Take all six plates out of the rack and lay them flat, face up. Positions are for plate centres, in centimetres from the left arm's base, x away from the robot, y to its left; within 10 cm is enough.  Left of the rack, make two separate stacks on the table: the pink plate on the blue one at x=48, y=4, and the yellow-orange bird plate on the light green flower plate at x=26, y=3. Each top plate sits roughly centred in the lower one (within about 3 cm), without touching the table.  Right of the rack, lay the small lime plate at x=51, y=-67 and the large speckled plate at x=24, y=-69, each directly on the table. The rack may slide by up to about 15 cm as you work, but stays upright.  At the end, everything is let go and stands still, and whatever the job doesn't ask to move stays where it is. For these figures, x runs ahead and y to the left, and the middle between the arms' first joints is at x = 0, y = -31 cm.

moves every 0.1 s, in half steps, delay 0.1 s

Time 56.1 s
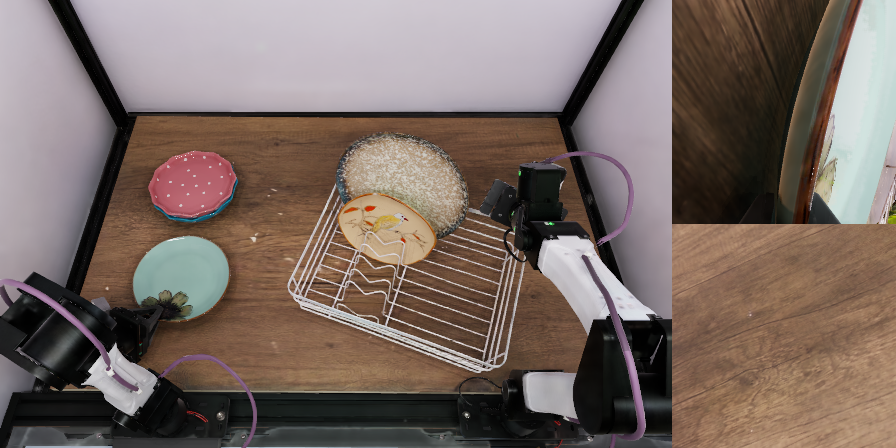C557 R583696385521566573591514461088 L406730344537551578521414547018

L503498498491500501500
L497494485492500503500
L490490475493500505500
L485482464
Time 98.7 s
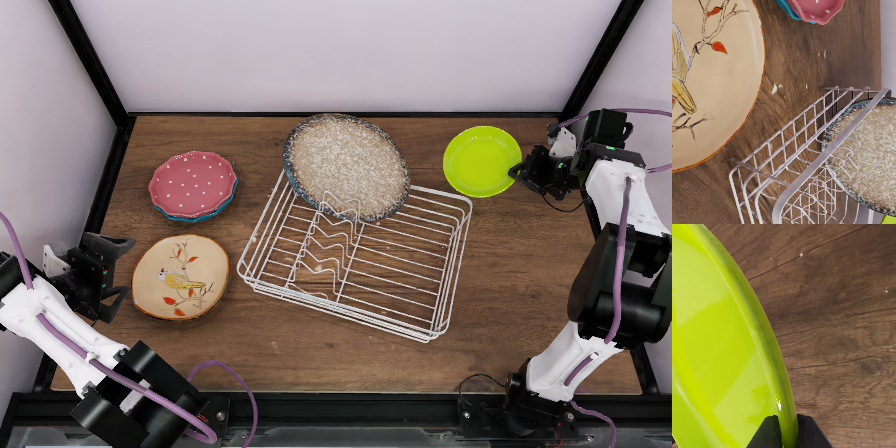C557 R582692400458571557580558487004 L407683344533563570526423558087

R525558544489522530497
R527552547490522531497
R528546549493522529497
R528546551493522529497
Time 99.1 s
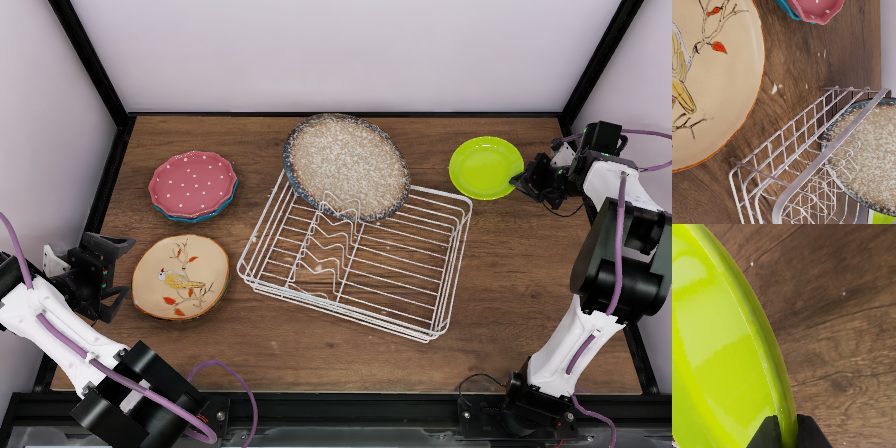C557 R587705404457572554571564471004 L407683344533563570526423558087

R527544554495524528497
R526540555495524528497
R522544550495522528497
R519542545495520525497
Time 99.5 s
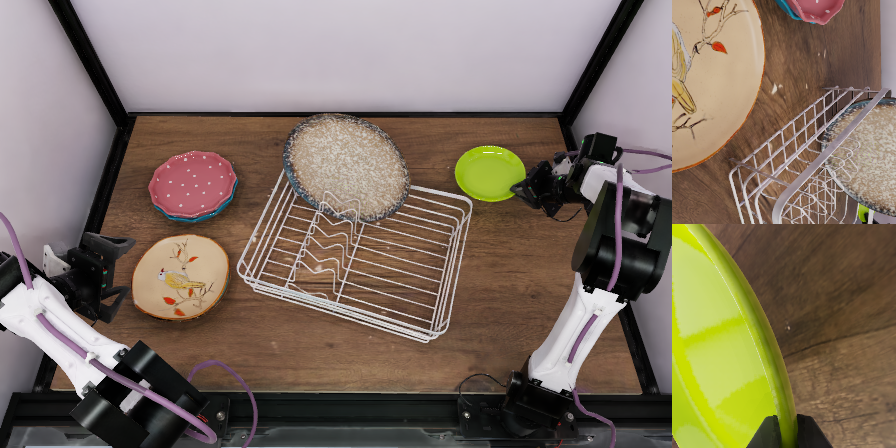C557 R592718409456573553559568456004 L407683344533563570526423558087

R514536539497518524497
R508520533499514520497
R504508531504510517497
R502500528506506513497
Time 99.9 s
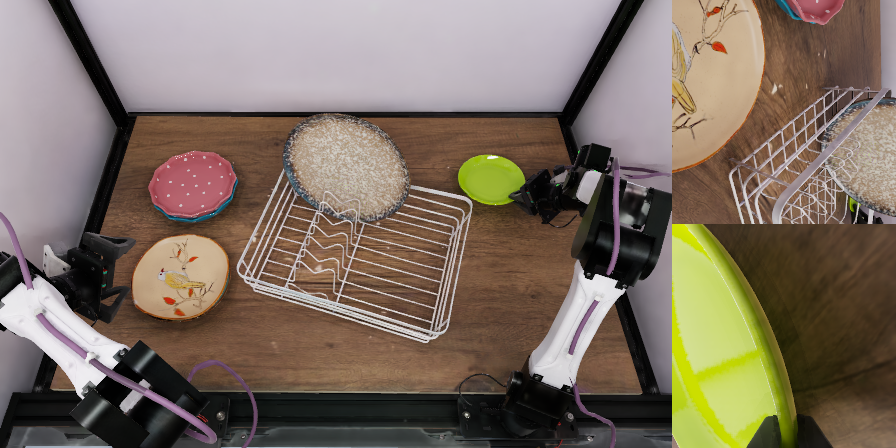C557 R595728412456573552549568446004 L407683344533563570526423558087

R500500524508504512497
R499502520507502510497
R498502516504502509497
R498506511503502508497
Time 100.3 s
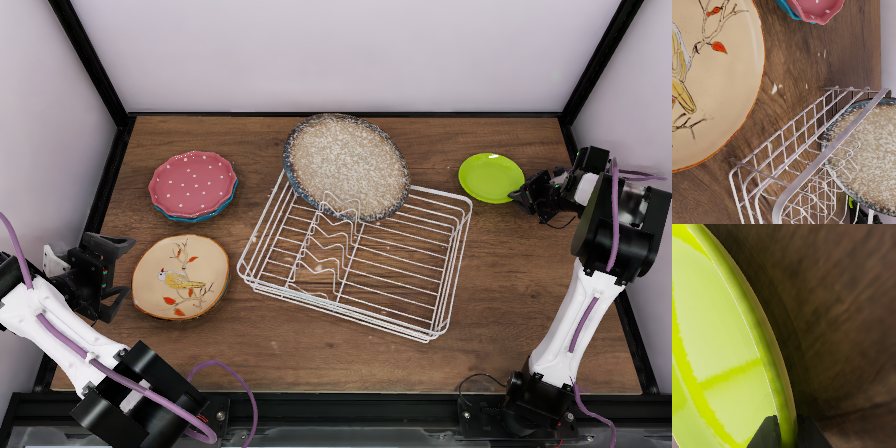C557 R595730414455570555546571446004 L407683344533563570526423558087

R497510507502502506497
R499514506
R497518502
R496518498
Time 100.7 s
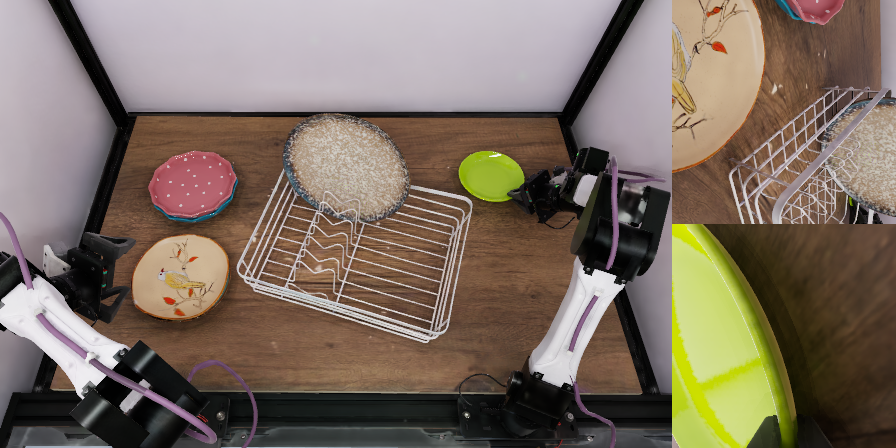C557 R595731416455569557545573448004 L407683344533563570526423558087

R497516495496500505497
R495516493495500503497
R495516493495500503497
R497516492495500503497
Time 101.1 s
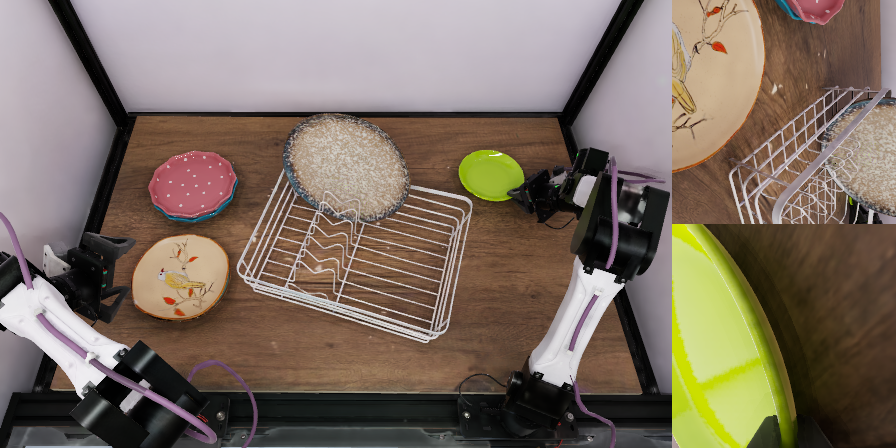C557 R595731416454568558544574449004 L407683344533563570526423558087

R497516492495500503497
R497514492494500502497
R497514492494500502497
R497514492494500502497
R497514492494500502497
R497512492493500500497
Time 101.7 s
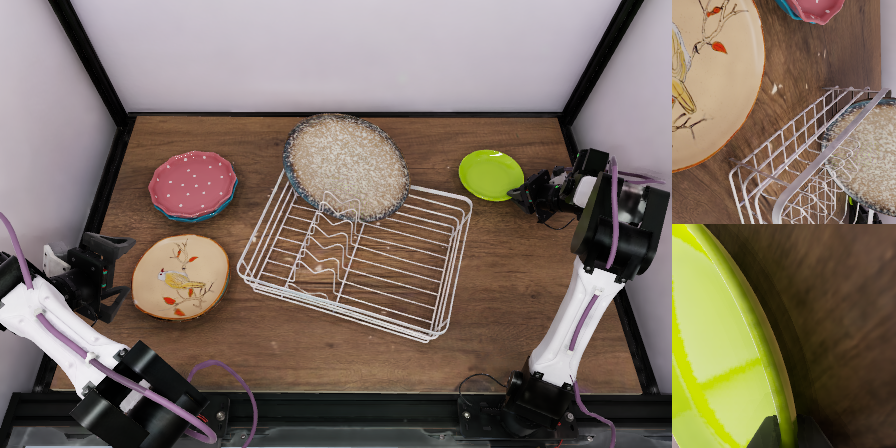C557 R595731417453567558543574449004 L407683344533563570526423558087

R499512491493502500497
R500512493493502500497
R502512492493502500497
R502510492493502500497
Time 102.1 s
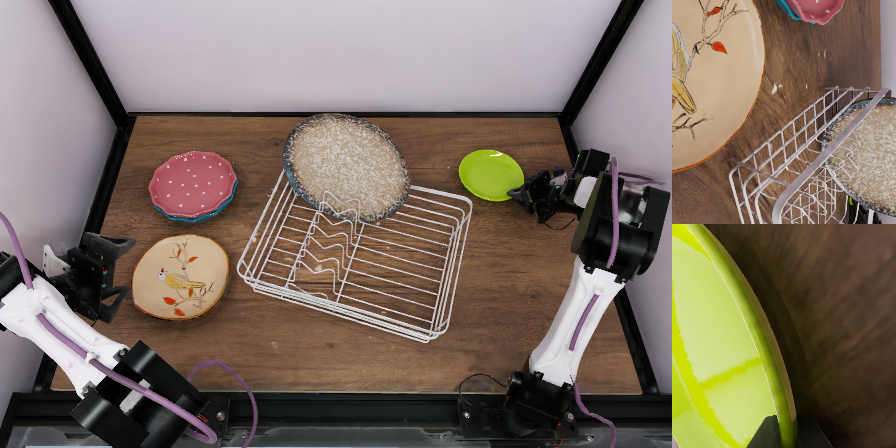C557 R595731417453566558543575449004 L407683344533563570526423558087

R500510493494502499497
R500510493
R501510494
R501510494
R501510494
R501510494
R501510494
R501510494
R501510494
R501510494
R501508494
R499504498494502499524
R497498502494502499524
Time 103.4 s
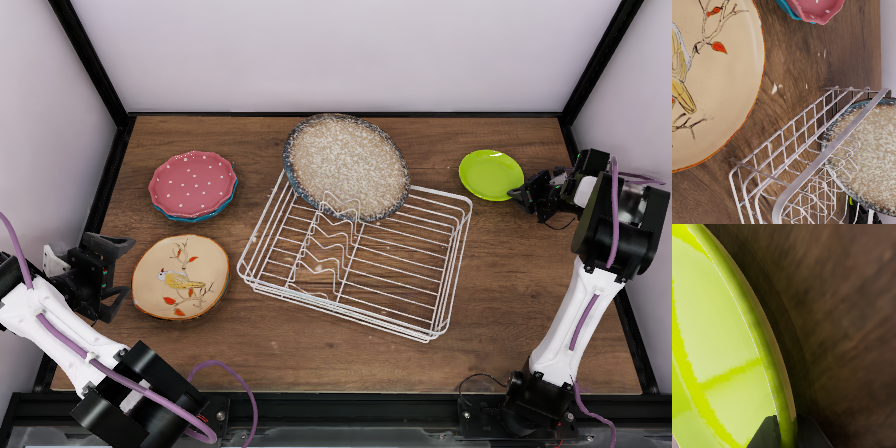C557 R595731417453567558543575449005 L407683344533563570526423558087

R495494503494502499520
R501504497491504497500
R508500490491504497500
R512494482493504497500
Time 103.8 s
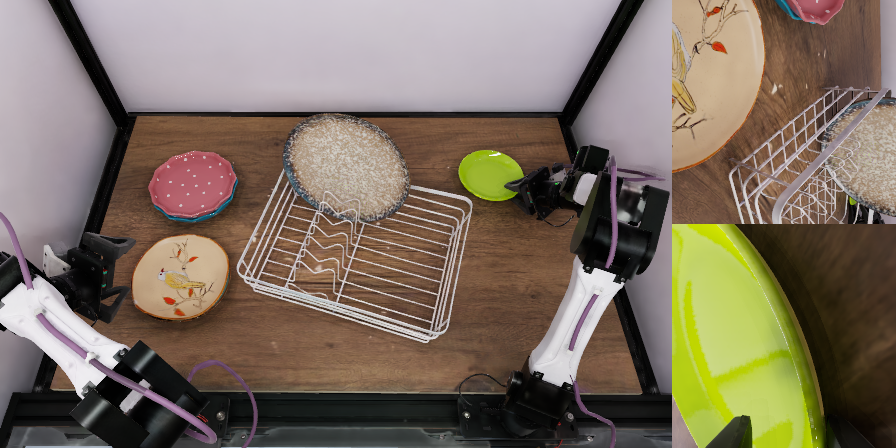C557 R594730418452566558543575450025 L407683344533563570526423558087

R519484475493502497500
R525476466493502497500
R525454461494502499500
R526432460
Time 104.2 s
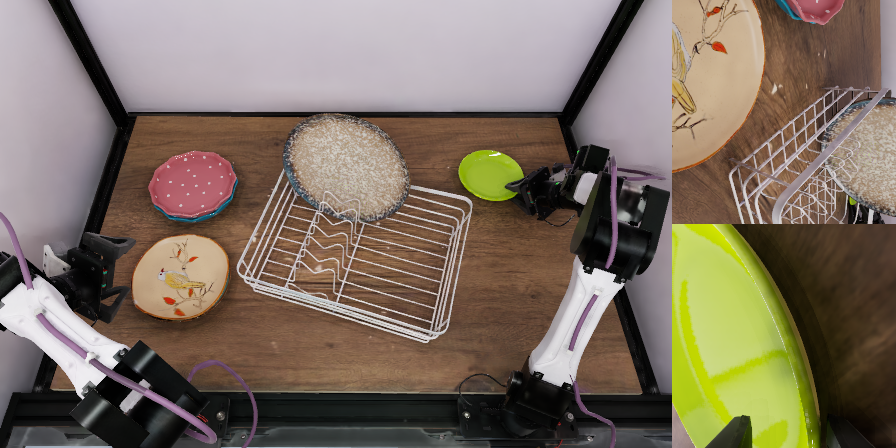C557 R595730417453568556544574448026 L407683344533563570526423558087

R515414465505494497510
R500396478519486492510
R476378490534472486507
R460362501548464482500
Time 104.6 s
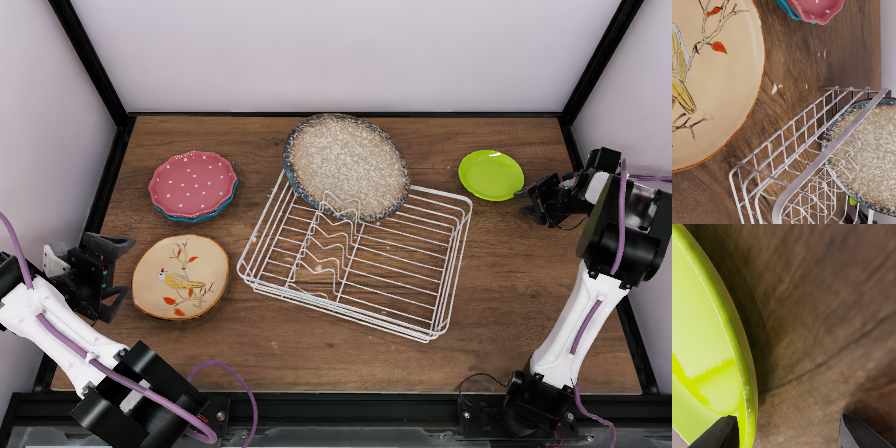C557 R598729409455574550544567440035 L407683344533563570526423558087

R466362518550468485500
R459350528560464481500
R445350530564460481500
R449368528558464485500
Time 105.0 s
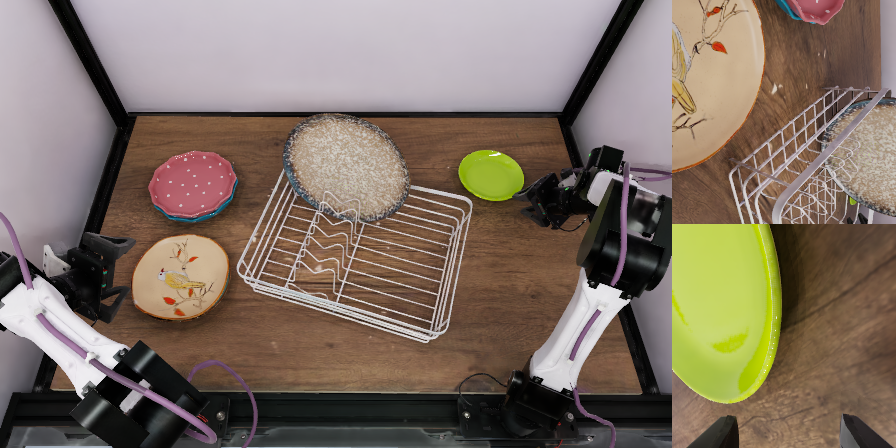C557 R595723404456575549555566449035 L407683344533563570526423558087

R441360531564462483500
R439354534568460483500
R450366534563464486500
R442356535568460483500
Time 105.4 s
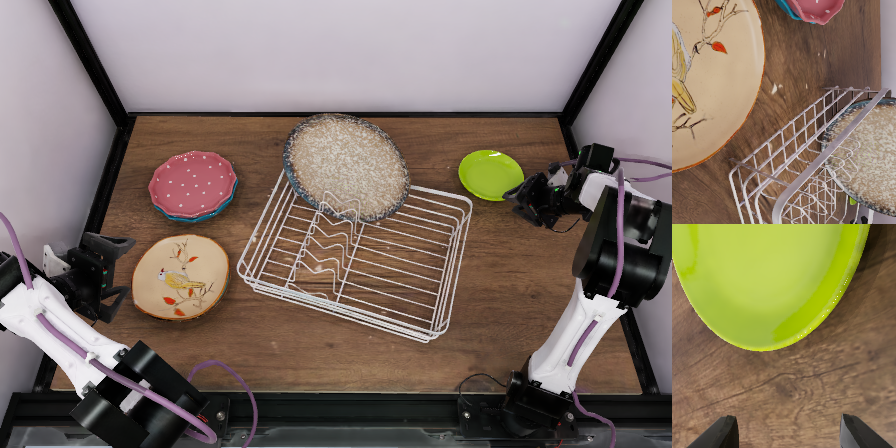C557 R588718402454574549565566462035 L407683344533563570526423558087

R437354536571458480500
R445366533566464487500
R434358531568460485500
R434354531571458483500
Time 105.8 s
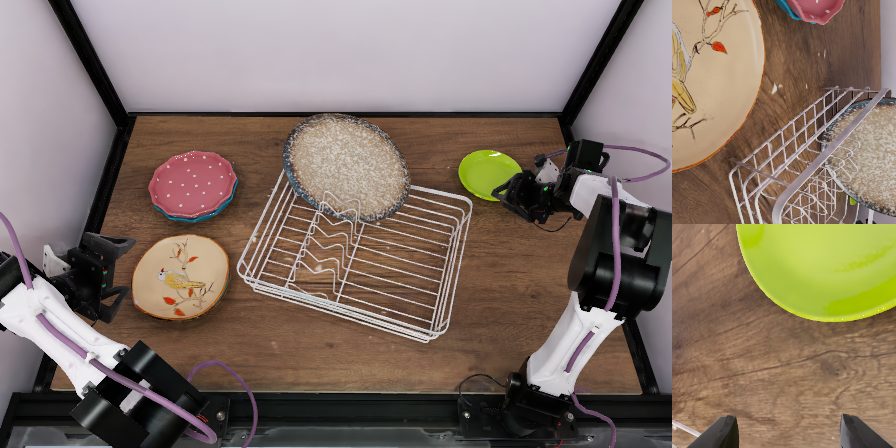C557 R581713401453572551574564479035 L407683344533563570526423558087

R444366528564464488500
R433360526568460485500
R429356524569458484500
R441370523564464488500
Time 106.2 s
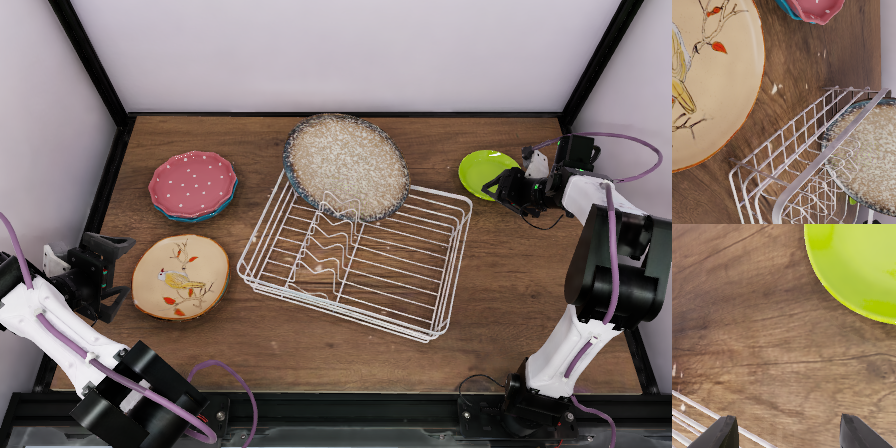C557 R574707400451570553580560495035 L407683344533563570526423558087

R430362521566460487500
R427358521570458486500
R439368520564464490500
R429362517567460488500
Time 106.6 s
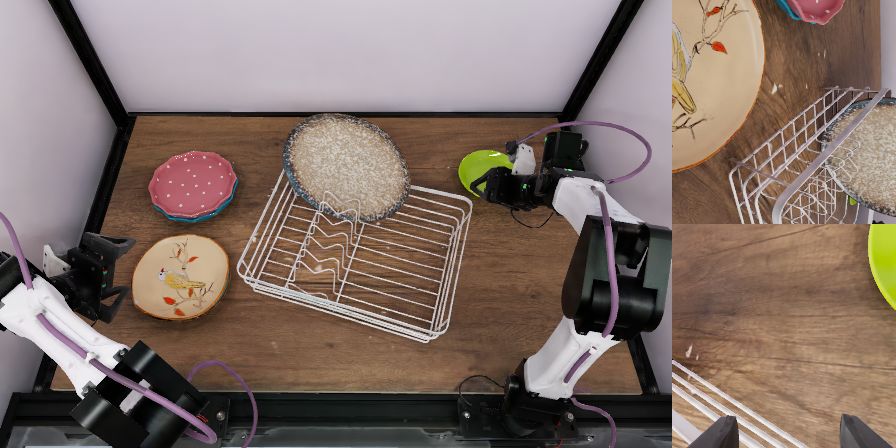C557 R567703399450568553584553512035 L407683344533563570526423558087

R425358515569458487500
R436368517564462490500
R426362512565458489500
R425360510567456488500
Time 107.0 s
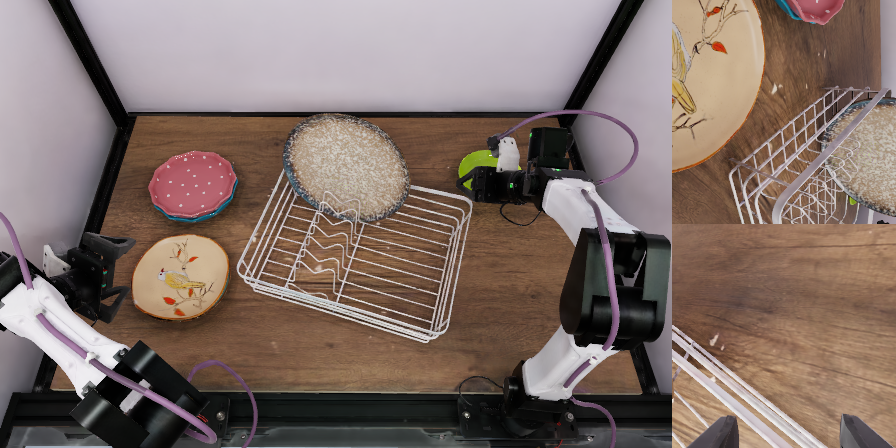C557 R558697398447566554585543530035 L407683344533563570526423558087

R435368511562462492500
R424358509566458491500
R446366513559468498500
R435360511564462495500
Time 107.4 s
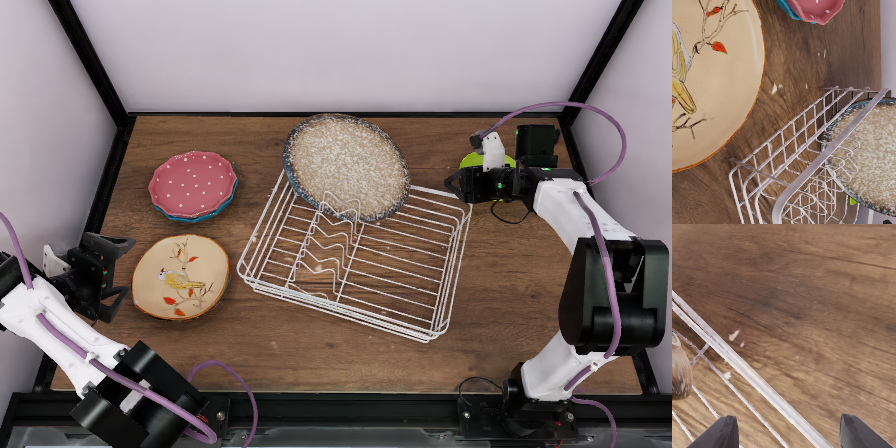C557 R552695397446565553583534543035 L407683344533563570526423558087

R446366513558468499500
R429356510564462495500
R441358513560468500500
R451360517556472503500
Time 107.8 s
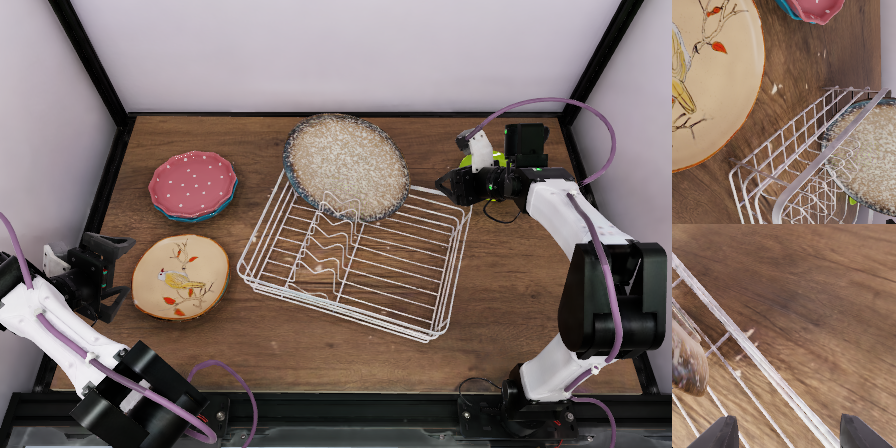C557 R547693396445565552580526554035 L407683344533563570526423558087

R442350515560468503500
R449354518558472504500
R451358514553474507500
R463366513548478511500
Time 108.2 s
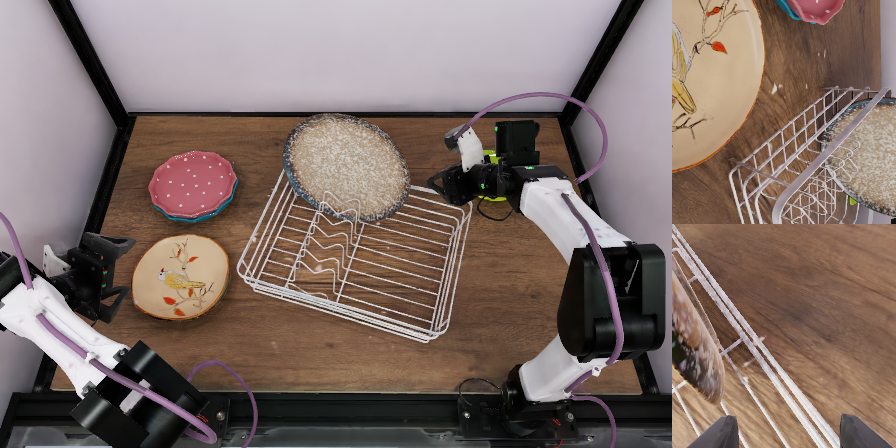C557 R543691396444565552577519561035 L407683344533563570526423558087

R453358513553474507500
R454358514553474507500
R456360513552476508500
R448356509553472507500
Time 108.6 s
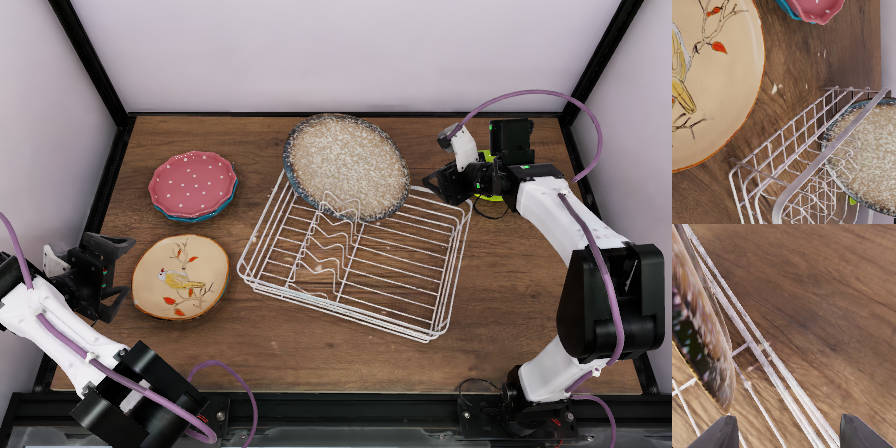C557 R541690396443564552575514565035 L407683344533563570526423558087

R455362509550474509500
R455360509548476511500
R451360507550474509500
R457364508548476511500
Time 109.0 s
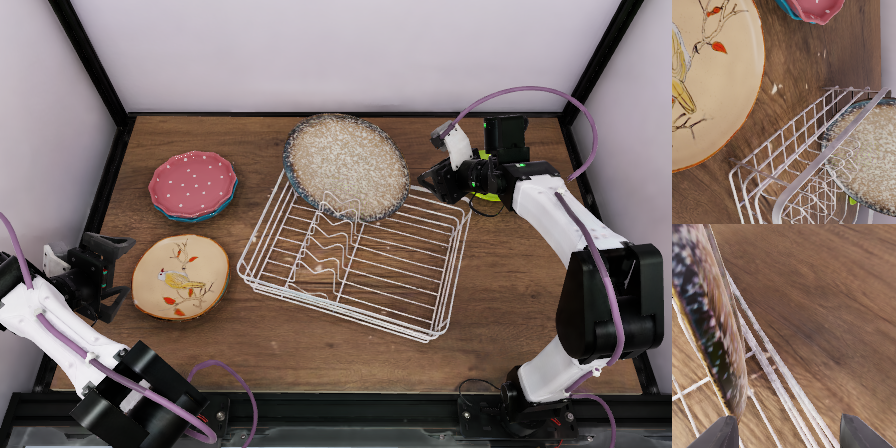C557 R538688396443564552572510568035 L407683344533563570526423558087

R447362507550472509500
R454364507548474511500
R452362508548474511500
R451366507548474511500
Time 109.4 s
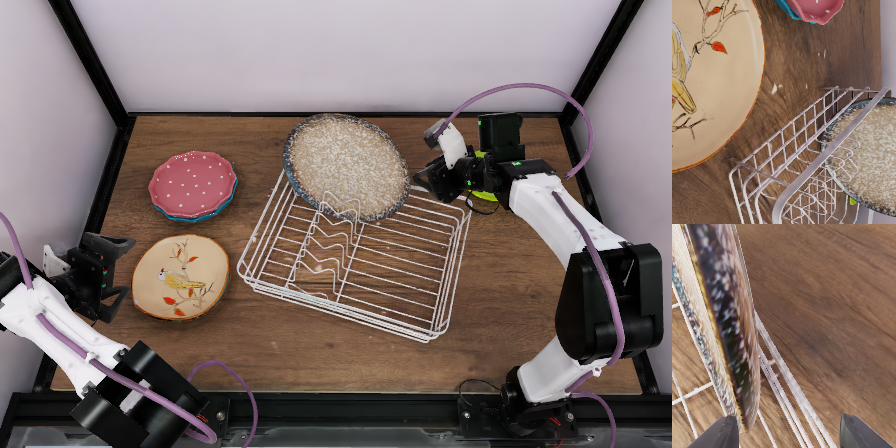C557 R536686396442563552569505572035 L407683344533563570526423558087

R450368505547474509500
R450370505546474510500
R451370507546474510500
R452370508544474511500
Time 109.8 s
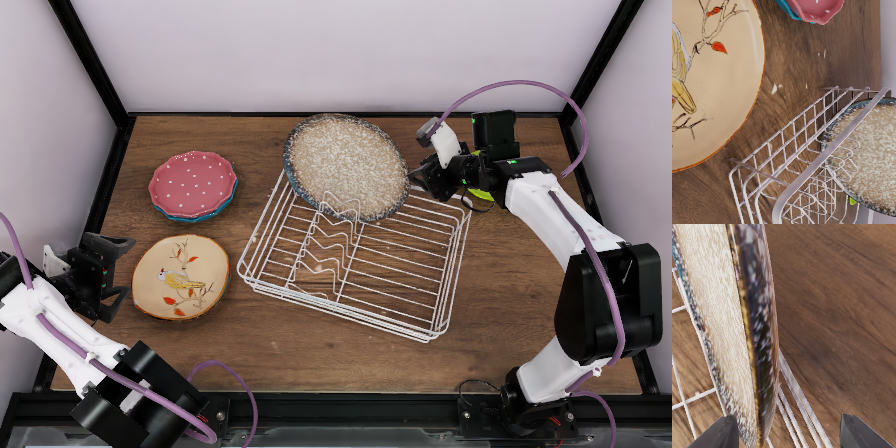C557 R533685396442563552566500575035 L407683344533563570526423558087

R454376507544476511500
R458382507541478513500
R465388505537480516500
R467390505536480517500
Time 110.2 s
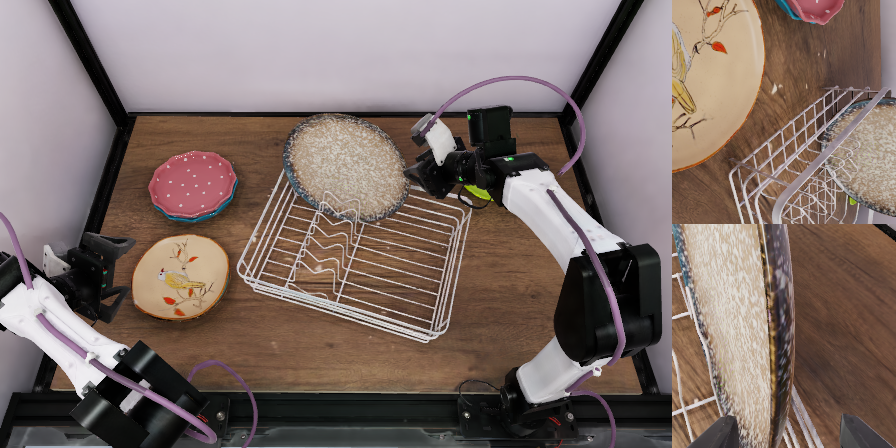C557 R531682396441562552563495577035 L407683344533563570526423558087

R467388505536482517500
R467388505536482517500
R469394504534482518500
R471408500528484517500
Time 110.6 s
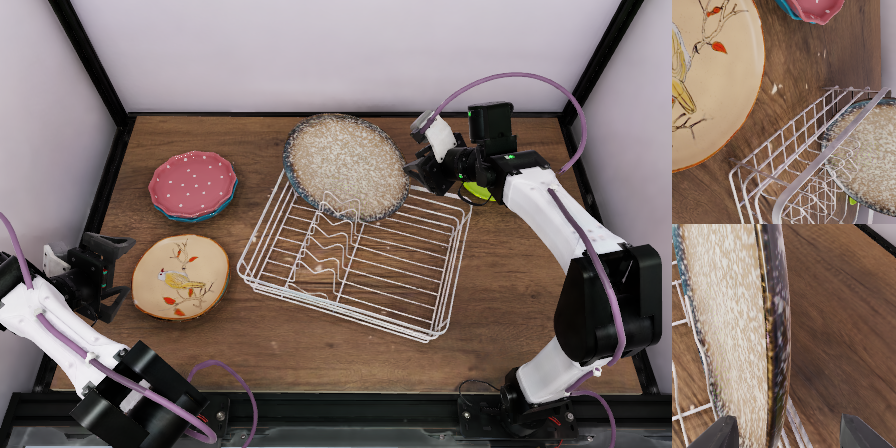C557 R530679397440560554562492578035 L407683344533563570526423558087

R475432495522486514500
R481460496512488511500
R488488496505492507500
R494506499
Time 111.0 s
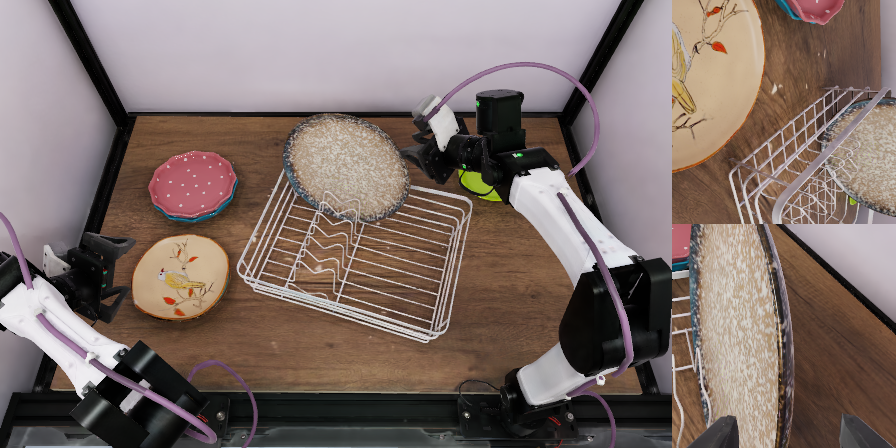C557 R527668397433549557558486580035 L407683344533563570526423558087

R500512500
R503514501
R504516502496502498500
R504516502495502496500
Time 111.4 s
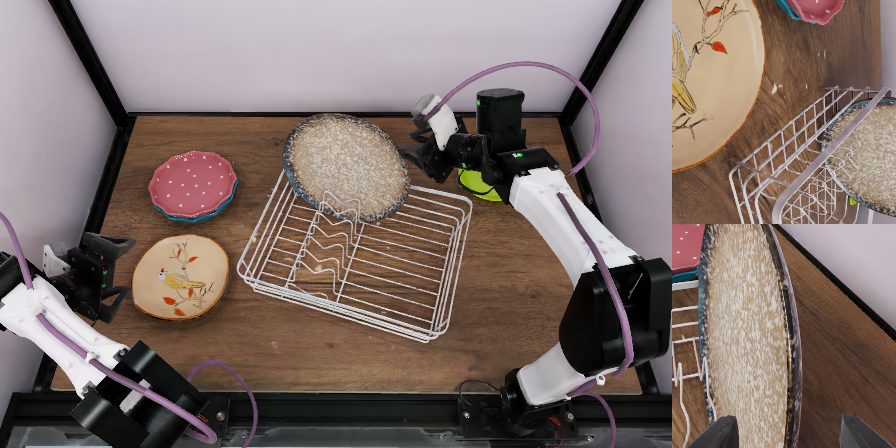C557 R526667397432547556557486581035 L407683344533563570526423558087

R504516502495502496500
R504516502496502498500
R504516502494502499500
R504514502494502499500
R504514502496502498500
R504510499
R504506499
R503504498
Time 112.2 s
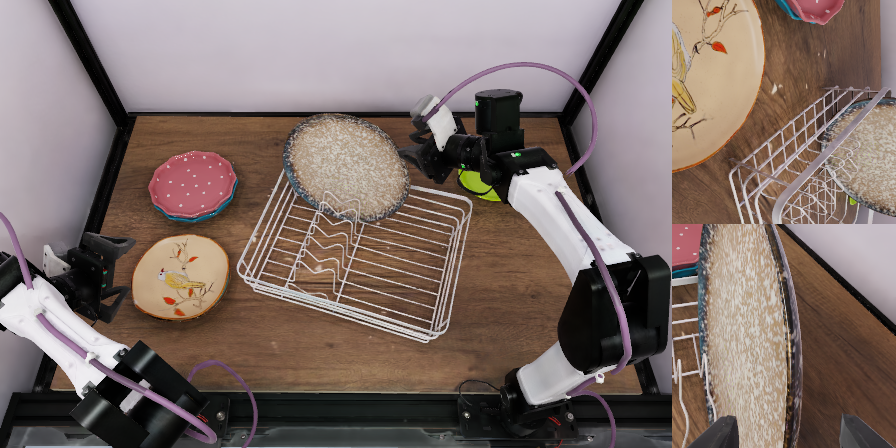C557 R526668397432548555557487581035 L407683344533563570526423558087

R503504498
R503504498
hold
hold
hold
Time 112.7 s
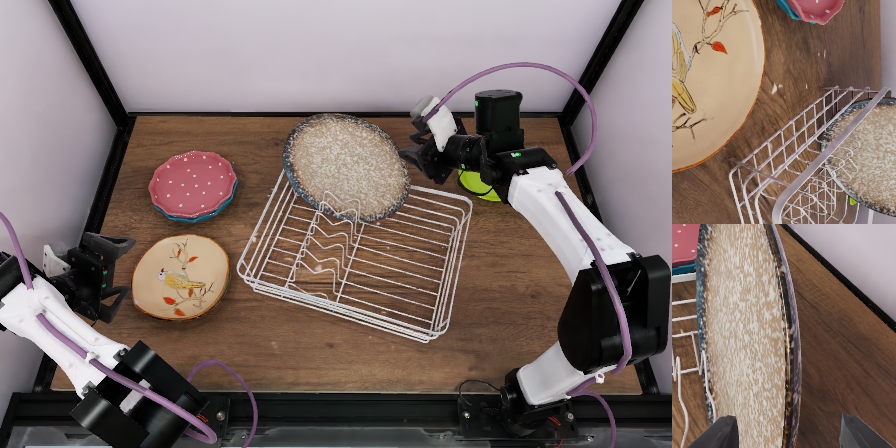C557 R526669397432549555557487581035 L407683344533563570526423558087

hold
hold
hold
R495502503
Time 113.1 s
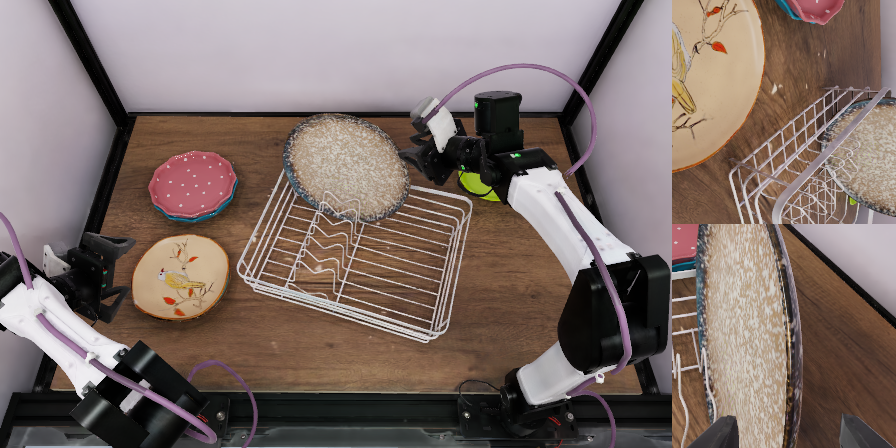C557 R527669397433549555557487581035 L407683344533563570526423558087

R491510508
R482518517
R474526525
R465528531
R464528532
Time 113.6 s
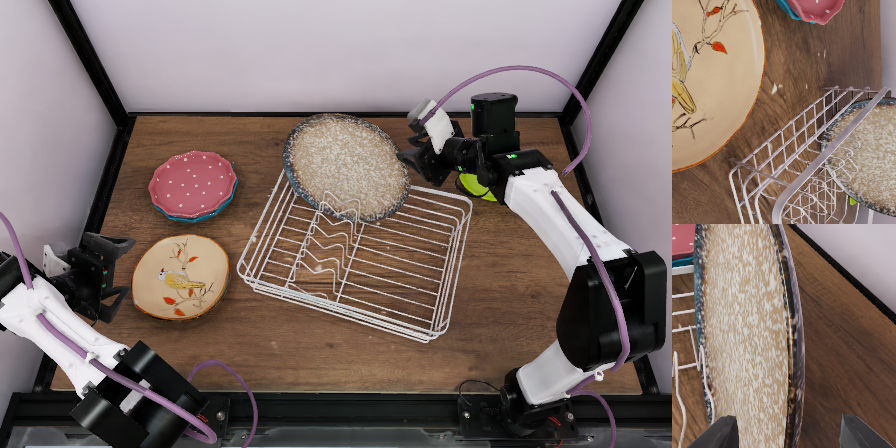C557 R525672398433550555557487581035 L407683344533563570526423558087

R472516526
R476508526505502504500
R478502525505502504500
R476504526503502505500
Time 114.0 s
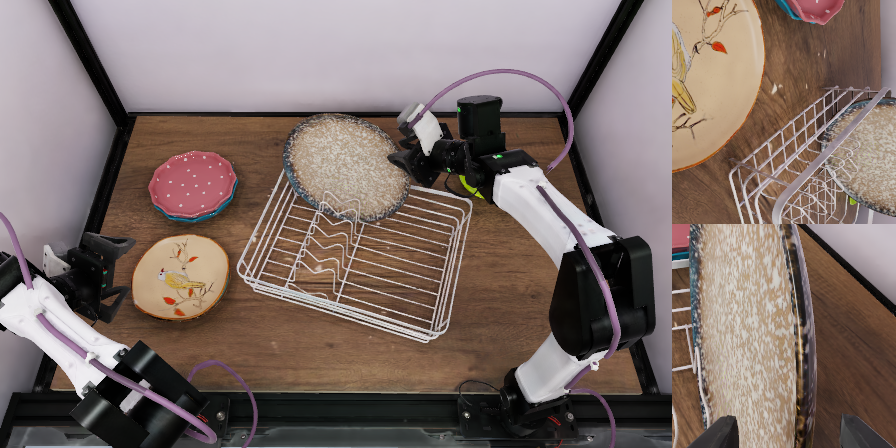C557 R522676401433551554556487582035 L407683344533563570526423558087

R479502522
R479500522
R480494523505502504500
R476492526505502504500
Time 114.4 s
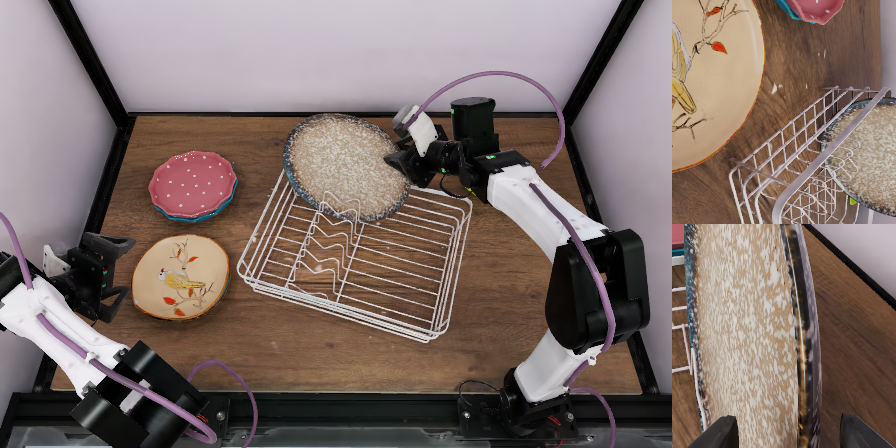C557 R521678402434551554557487581035 L407683344533563570526423558087

R476492526506502505500
R480486523506502505500
R483478521507500507500
R485474520509500506500
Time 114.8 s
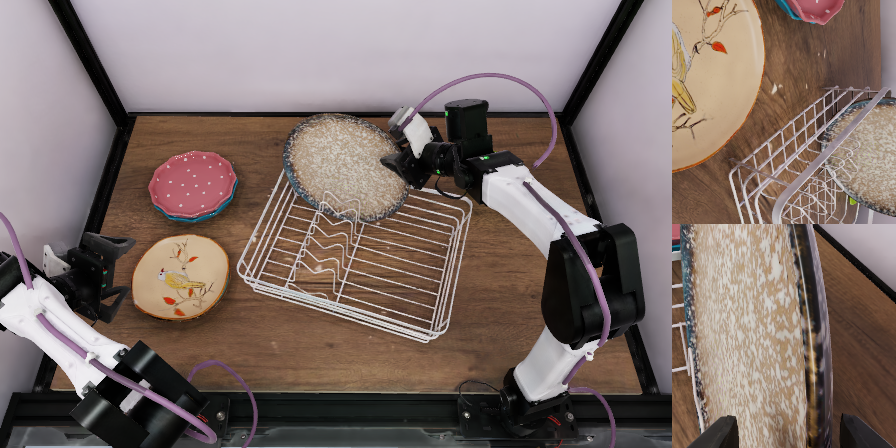C557 R519681403434552554557488581035 L407683344533563570526423558087

R486476519506500505500
R486476519506500505500
R485476517506500505500
R487478513506500505500
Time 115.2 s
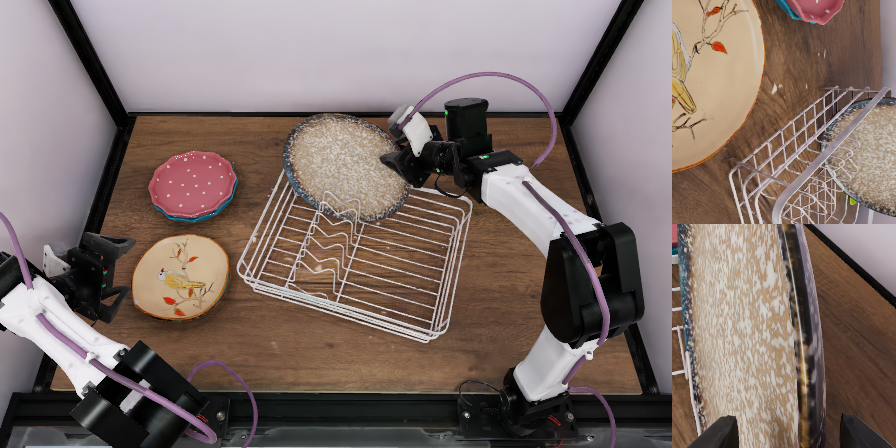C557 R519680404434552555557487581035 L407683344533563570526423558087

R491484508505500504500
R495492503
R498496504
hold
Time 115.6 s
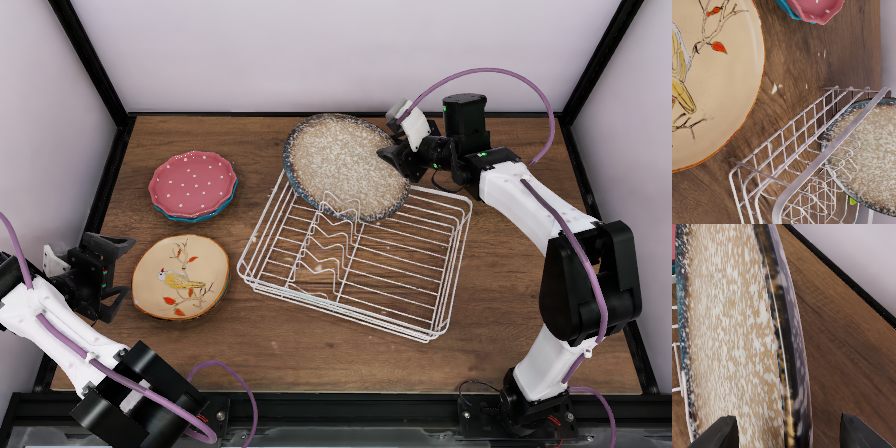C557 R518677405433549556557487581035 L407683344533563570526423558087

hold
hold
hold
hold
R502502499500500500465
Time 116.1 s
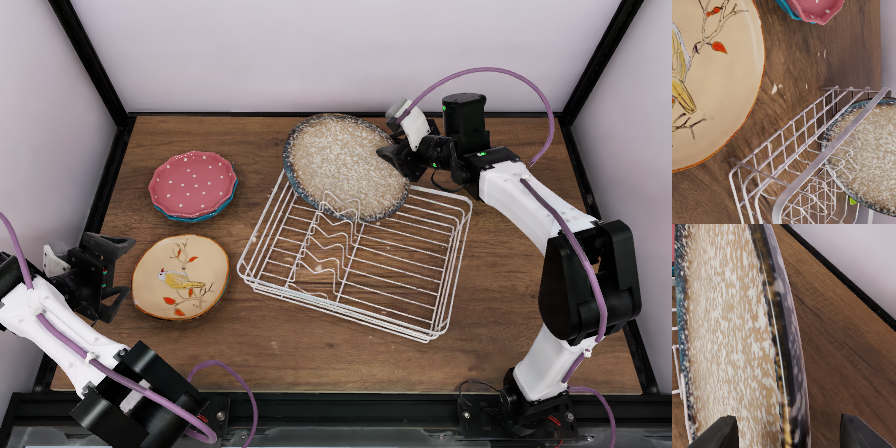C557 R517677405433549556557487581035 L407683344533563570526423558087

R502502499500500500465
R502502499500500500479
R502502499499500498492
R502502499499500498492
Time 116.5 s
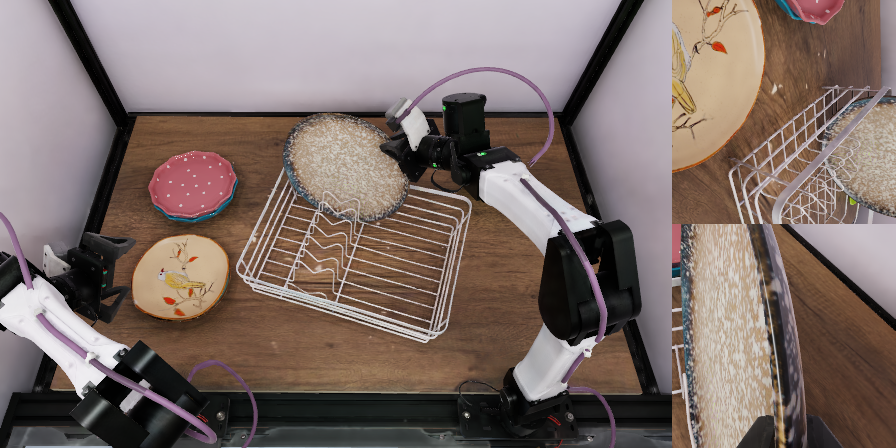C557 R517677405432548556557487581009 L407683344533563570526423558087

R502502499501500497492
R497468492514500500492
R490436485527498501492
R485394486535496505492
R483354490542496508492
R490348500539496507492
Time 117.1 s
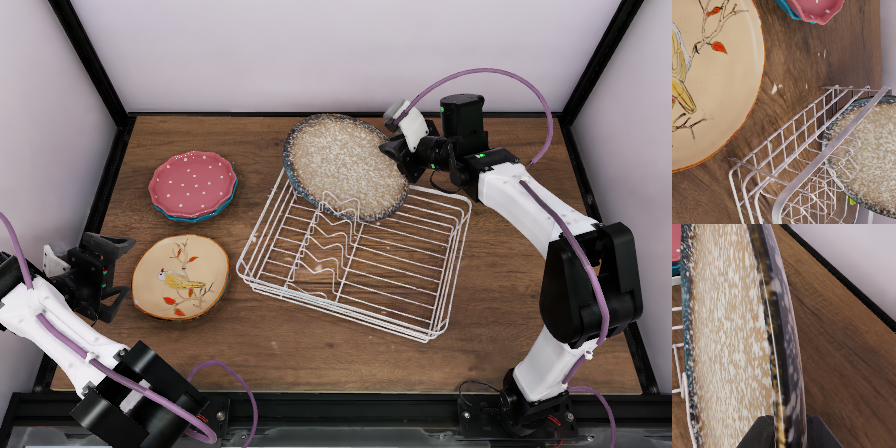C557 R517677404434549557558485580009 L407683344533563570526423558087

R492352503538494510492
R495356503540494512492
R501352512540496512492
R499352513538496513492
